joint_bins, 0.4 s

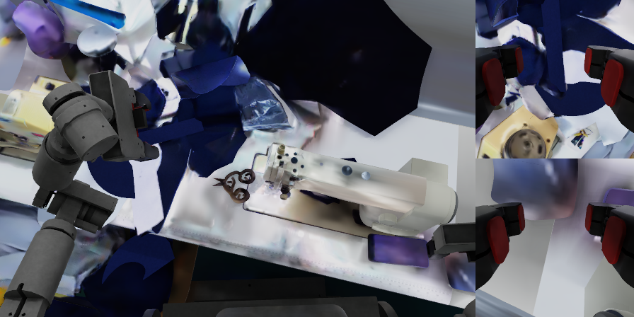R joints 46 36 115 122 -90 70 -123, 208 -553 41, 0 -27 -96, 4 96 -27, 106. L joints -154 -94 124 -101 -34 134 27, 537 272 160, 33 -8 -94, -94 -10 -32, 106. Camera 69 55 1126, 37 -2 -93, -3 -100 1

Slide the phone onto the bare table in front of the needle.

125 133 128 127 129 128 134 255 128 128 128 128 128 128 128 255
